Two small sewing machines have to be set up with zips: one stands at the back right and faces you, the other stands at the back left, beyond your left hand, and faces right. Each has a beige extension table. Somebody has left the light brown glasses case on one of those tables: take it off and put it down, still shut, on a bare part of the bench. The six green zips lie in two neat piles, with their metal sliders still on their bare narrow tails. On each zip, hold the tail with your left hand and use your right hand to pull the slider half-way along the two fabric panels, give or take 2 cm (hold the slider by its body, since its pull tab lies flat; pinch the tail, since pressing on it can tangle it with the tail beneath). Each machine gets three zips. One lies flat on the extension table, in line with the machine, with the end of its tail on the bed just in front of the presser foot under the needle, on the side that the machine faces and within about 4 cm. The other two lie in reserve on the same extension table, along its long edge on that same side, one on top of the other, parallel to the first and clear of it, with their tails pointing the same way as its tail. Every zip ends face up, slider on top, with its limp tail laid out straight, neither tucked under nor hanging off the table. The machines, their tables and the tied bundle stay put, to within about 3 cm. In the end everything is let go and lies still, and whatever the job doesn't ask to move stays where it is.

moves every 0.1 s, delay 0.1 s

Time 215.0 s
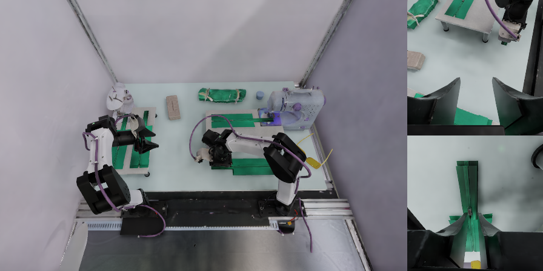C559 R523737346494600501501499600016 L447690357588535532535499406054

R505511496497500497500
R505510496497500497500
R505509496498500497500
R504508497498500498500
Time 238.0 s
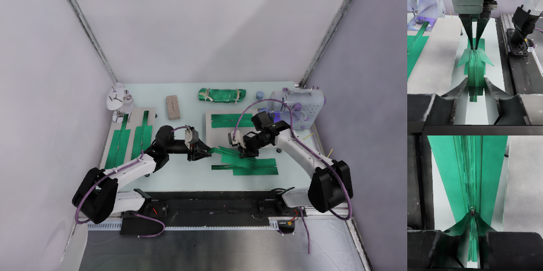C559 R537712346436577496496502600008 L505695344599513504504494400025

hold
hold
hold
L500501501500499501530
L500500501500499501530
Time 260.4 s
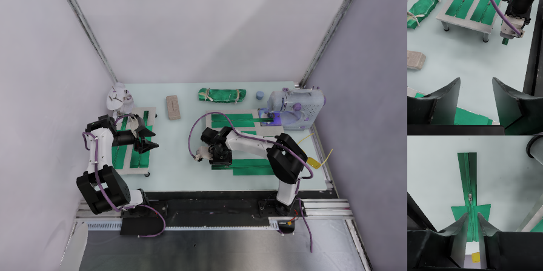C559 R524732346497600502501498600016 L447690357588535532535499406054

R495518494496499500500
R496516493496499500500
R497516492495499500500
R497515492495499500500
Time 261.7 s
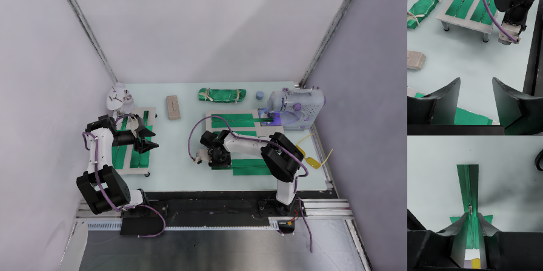C559 R523738345497600500500500600016 L447690357588535532535499406054

R498500498
hold
hold
hold
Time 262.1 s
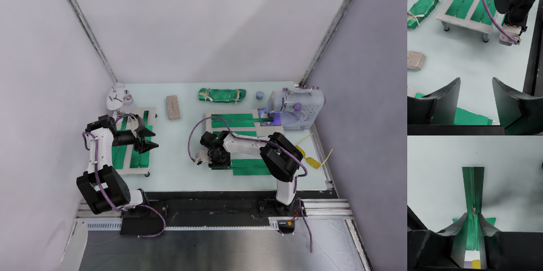C559 R523738344496600498500502600016 L447690357588535532535499406054

hold
R501501501
R502503502
R502504502
R503506501
R502506501
R503507501
R503507501
R503507501
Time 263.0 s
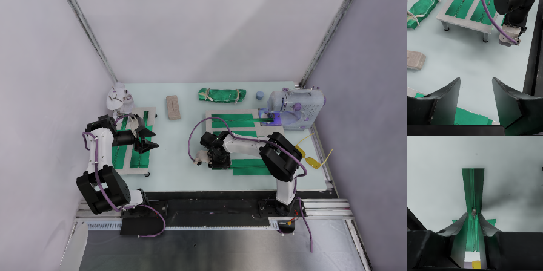C559 R523739344496600498500502600016 L447690357588535532535499406054

R503506501
R502505501
R503504501
R503504501
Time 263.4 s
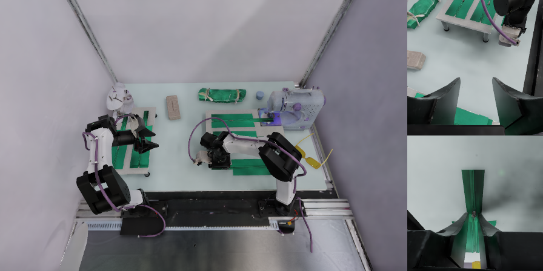C559 R523740344496600498500502600016 L447690357588535532535499406054

R503504501
R502503501
R501501501
hold
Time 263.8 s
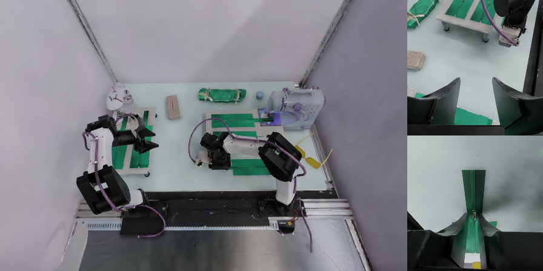C559 R523741344496600498500502600016 L447690357588535532535499406054

hold
R501502501
R501503501
R500503501
R500500500
hold
R500499500
R500498500
R500497500
R500496500
R500495500
R500494500
R500493500
R500492500
R500491500
R500490501
R500490501
R499489501
R499488502500500500490
R498488503500500500490
R498488502500500501493
R497489502
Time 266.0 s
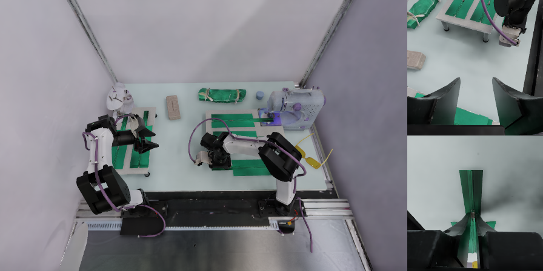C559 R523740344497600498500502600008 L447690357588535532535499406054

R496489503
R496489503
R496478503
R496468503
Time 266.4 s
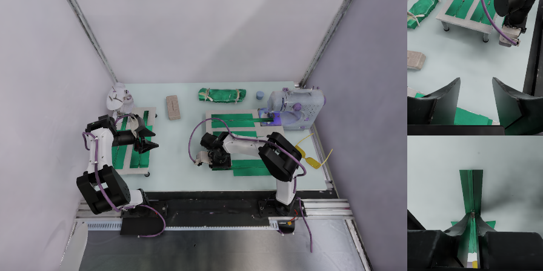C559 R523740344497600498500502600008 L447690357588535532535499406054

R497456502501500504500 L508500496500503499500
R500447500501500505500 L516500493501505497500
R502446499501500506500 L521501490501507496500
R501445499501500508500 L532501486502509493500
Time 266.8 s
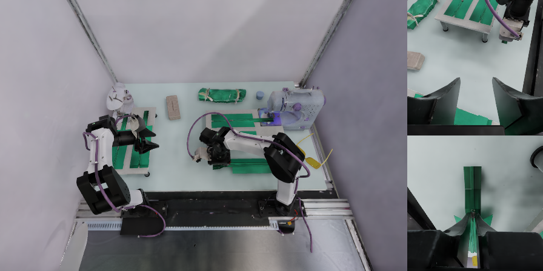C559 R522730345494600498501502600008 L449690356589535530533499406054

R501448498500499509500 L539499486503510491500
R501451496499499510500 L543497486503511489500
R497453497499498513500 L546495488503510487500
R493455496500498515500 L545494492503509486500
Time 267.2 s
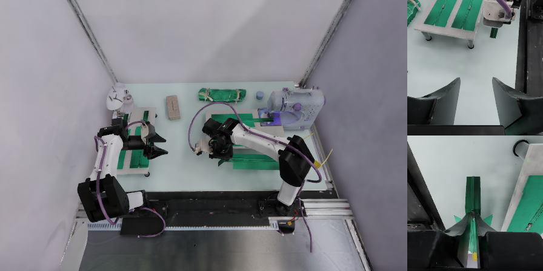C559 R522717345487599499501502600008 L460693349593532520521498402054

R490458497500498516500 L544495494502508487500
R487461497500497518500 L545492497503508487500
R485462498500497519500 L547491500502507488500
R485464498500497519500 L546492501502507489500
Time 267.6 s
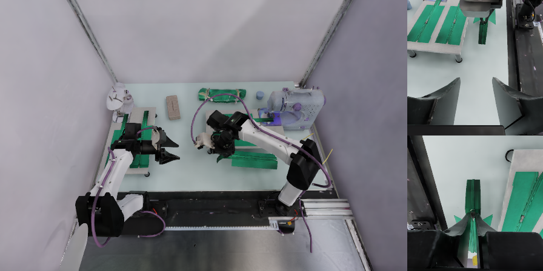C559 R519707345474596498500502600008 L473695344596524511512497401054

R482463499501497520500 L543491505502504491500
R481465499501497520500 L537491510504501493500
R482467499502497519500 L531492512504498494500
R484472501502498516500 L522493512504497496500
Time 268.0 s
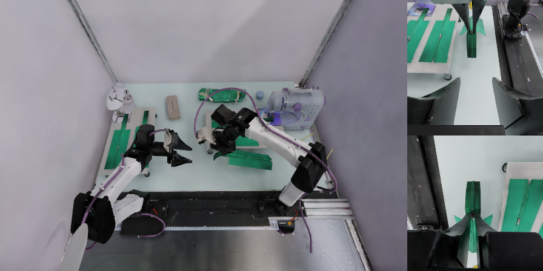C559 R516700344461592496499504600008 L486696341599517501502495400054

R483473502503498516500 L519493512504497496500
R483473503503498516500 L516494511504497497500
R483473504504498516500 L516498508503497498500
R484473504504498515500 L514499506502498498500
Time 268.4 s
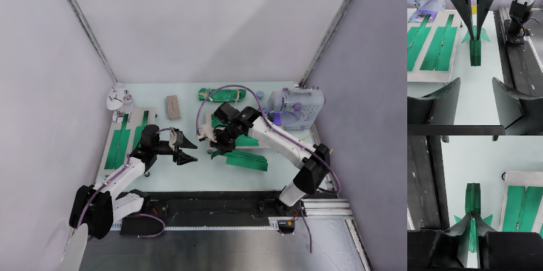C559 R514696344452588494498506600008 L491696342599515502503497400054

R485474504504498515500 L511499506502497498500
R485475504504498514500 L509499507502497499500
R486475504504499514500 L508499507502497499500
R487477503504499513500 L507498506502498499500
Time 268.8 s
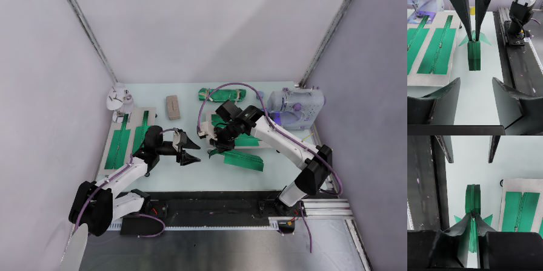C559 R512694344446584493497506600008 L494696342599515502503496400054

R488478503504499512500 L505497506502498499500
R490480503504499510500 L504496506503498498500
R491483503504499508500 L504496506503498498500
R492485503503499507500 L504496505503498498500
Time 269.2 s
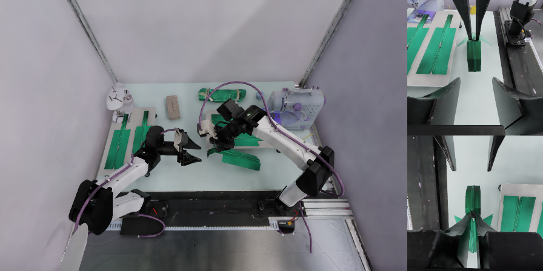C559 R510692344442581494496505600008 L495696342599515502503496400054

R493485503503500507500 L503497504
R493485503503500507500 L501499503
R493485503504500507500
R493486503504500507500
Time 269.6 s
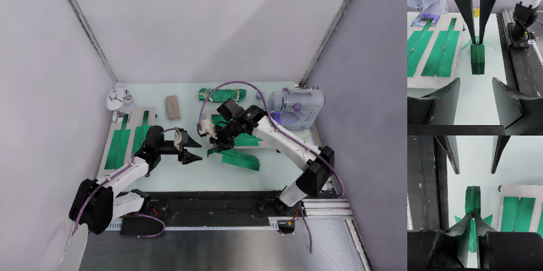C559 R510691344441581494496505600008 L495695344599513504505498400054

R495488502503500505500
R497493501501500503500
R498498501
R500503500
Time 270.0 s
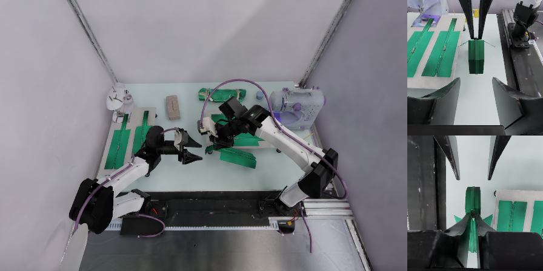C559 R508687345437577496495501600008 L495695344599513505505499400054

R501504500
R501504500
R501504500
R501504500
R501504500
R501503500
R501503500
R500503500
R500503500
R500503499
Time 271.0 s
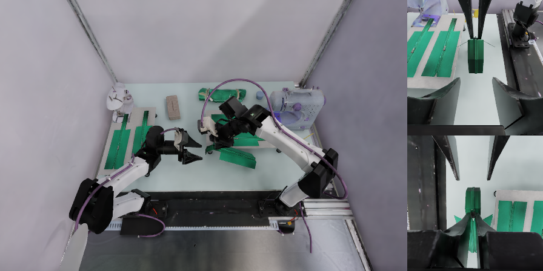C559 R508687345436577496496501600008 L495695344599513505505499400054

hold
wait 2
L504498500
L507496500
L513493501
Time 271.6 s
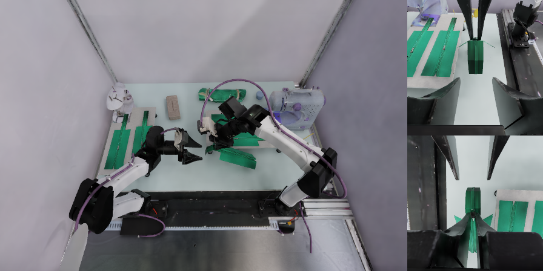C559 R508688345437577495496502600008 L496696344599513504505498400054

L515490503
L515487507
L514483510502498499500
L513480512503498498500
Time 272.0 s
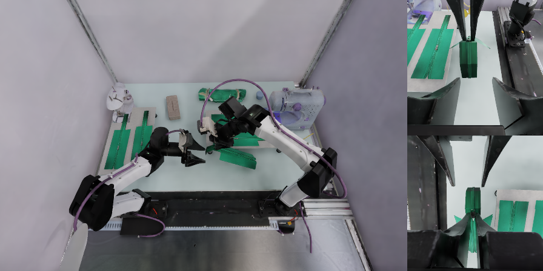C559 R508688345437578495496502600008 L499698341599516501502495400054

L513480511503498498500
L510483509503498498500
L510484509503498498500
L511483509503498497500
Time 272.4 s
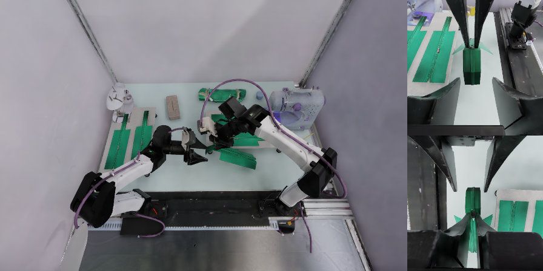C559 R508688345437578495496502600008 L501697342599516502503495400054

L511483509503498497500
L510482510504498497500
L508480510505498496500
L506479510505498496500
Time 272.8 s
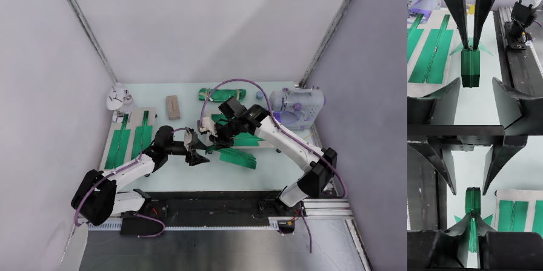C559 R508688345437578495496502600008 L503698342598517501502493400054

L505480510505498496500
L505480510505498496500
L505480510505498496500
L505482508505498496500
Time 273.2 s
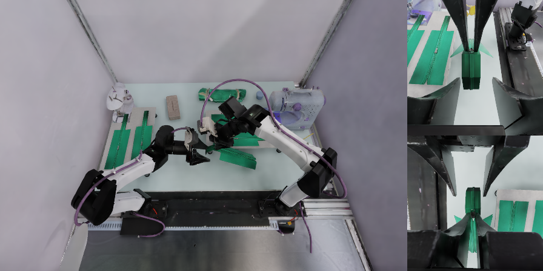C559 R508688345437578495496502600008 L504696343599517502503494400054

L503488505504499497500
L501495502
hold
hold
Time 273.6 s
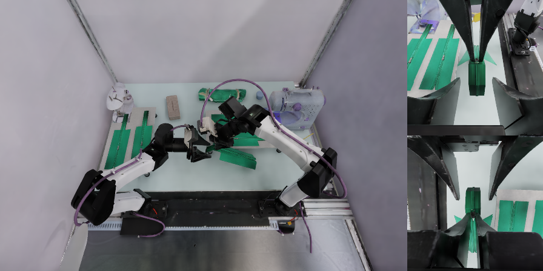C559 R508688345437578495496502600008 L505693345599514504504498400054

hold
hold
L500500499500500500460
L500500499500500500460
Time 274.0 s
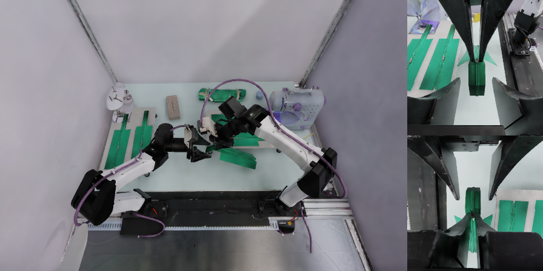C559 R508688345437578496496502600008 L505692345599513504504498400049

L500500499500500500469
L500500500500500500489
L500500500500500500489
L500500500500500500489
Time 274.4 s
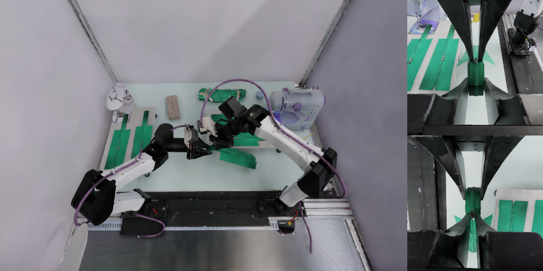C559 R508688345437578496496502600008 L505692345599513504504498400024

R506504500
R511508500
R520515500
R528522500
R532525501
R534526501
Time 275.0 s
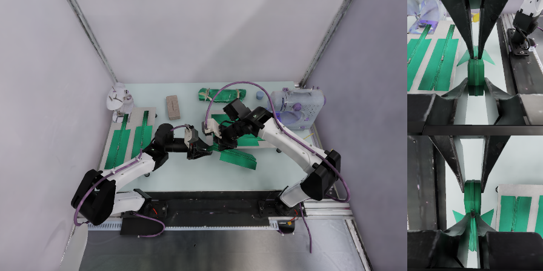C559 R513691345436577495496503600008 L505693344599514503504497400024

R538529501
R545535501501500494500
R552540501500502490500 L497499500
R550539500499502489500 L497500499
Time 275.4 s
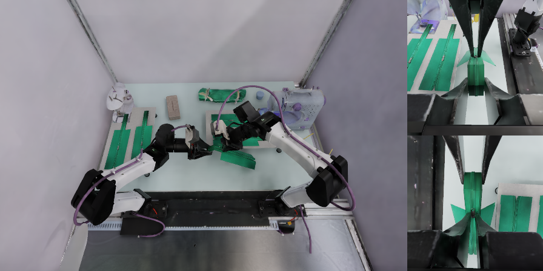C559 R519695346430572495494501600008 L505693345599514505505498400025

R537530499500500492500 L497500499
R529525498500499494500 L498500499
R524522498500499495500
R521520497500499496500
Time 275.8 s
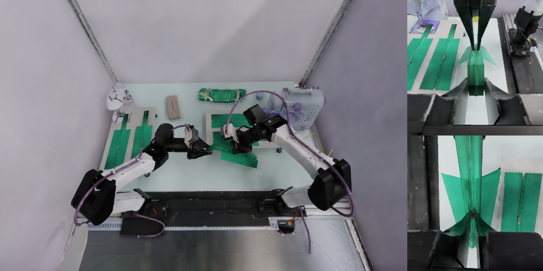C559 R529702347434575497497502600008 L505693345599514505505498400025

R517517496499499496500
R515516496499498497500 L500500498
R514515496499498497500 L500500498
R514516496499498497500 L500500498
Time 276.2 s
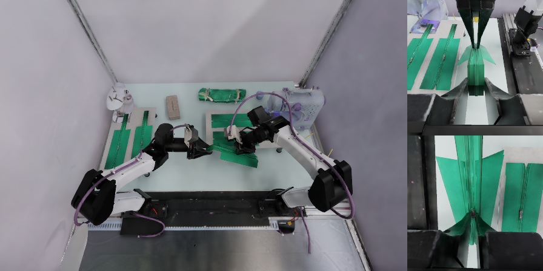C559 R532704347435576497497501600008 L505693345599514505505498400025

R511514495499498498500 L500500498
R509513495499498498500 L501500497
R508512495 L501500497
R507510495 L501500498
